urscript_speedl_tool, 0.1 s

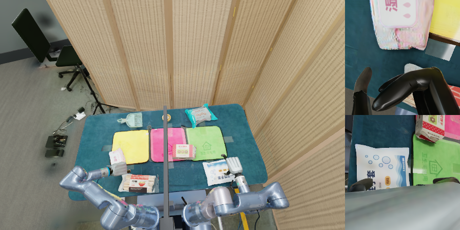R 319 1201 430, -48 83 28, -9 -37 93, 104, tips -13 66 140, -17 158 142, -28 81 97, -43 83 85, -57 80 72. L -390 1273 411, -19 98 -1, 93 18 33, 103, tips 14 63 142, 19 156 142, 37 80 103, 46 81 82, 59 86 68. Camera 1328, -2 82 57, 100 2 0

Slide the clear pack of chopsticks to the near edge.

speedl(in_tool([0.000, 0.000, 0.000, 0.00, 0.00, 0.00]), a=5) # right
rq_move(0) # right
set_thumb([0.000, 0.000, 0.000]) # right
set_index([0.000, 0.000, 0.000]) # right
set_middle([0.000, 0.000, 0.000]) # right
set_ring([0.000, 0.000, 0.000]) # right
set_little([0.000, 0.000, 0.000]) # right
speedl(in_tool([0.005, 0.004, 0.029, 0.00, 0.00, 0.00]), a=5) # left
rq_move(0) # left
set_thumb([0.000, 0.000, 0.000]) # left
set_index([0.000, 0.000, 0.000]) # left
set_middle([0.000, 0.000, 0.000]) # left
set_ring([0.000, 0.000, 0.000]) # left
set_little([0.000, 0.000, 0.000]) # left
